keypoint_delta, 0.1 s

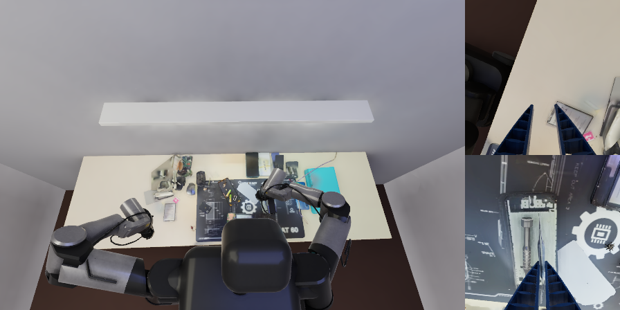R 199 1221 305, 1 100 0, -98 1 -20, 6. L -391 1146 131, -15 99 -8, -45 0 89, 26. Camera 1272, 1 91 42, 100 -2 0

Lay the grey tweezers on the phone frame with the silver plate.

R500502499494499499505499501 L500500500498500504502500496
